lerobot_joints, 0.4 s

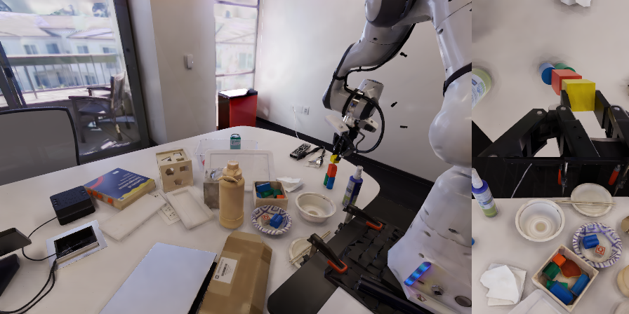R joints -27 38 -19 -117 45 154 39, 418 -431 164, 18 2 -98, 83 -53 14, 29. Camera 38 530 647, 65 -59 -48, -66 -75 2
{"j1.pos": -26.6, "j2.pos": 38.2, "j3.pos": -19.1, "j4.pos": -116.7, "j5.pos": 45.3, "j6.pos": 153.6, "j7.pos": 38.9, "grip.pos": 33}

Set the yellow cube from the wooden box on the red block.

{"j1.pos": -27.5, "j2.pos": 38.7, "j3.pos": -18.9, "j4.pos": -115.7, "j5.pos": 45.6, "j6.pos": 151.7, "j7.pos": 38.7, "grip.pos": 0}
